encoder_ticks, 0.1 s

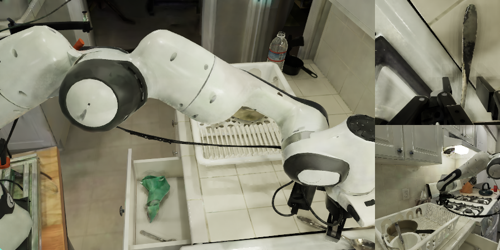R joints -5 63 -24 -64 25 131 21, 753 -272 15, 12 -6 -99, 76 65 5, 31. Camera 298 -494 706, 25 69 -68, 94 -34 0
1991,2762,1780,1325,2328,3538,2281,31

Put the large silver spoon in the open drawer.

1989,2769,1782,1333,2329,3543,2281,31
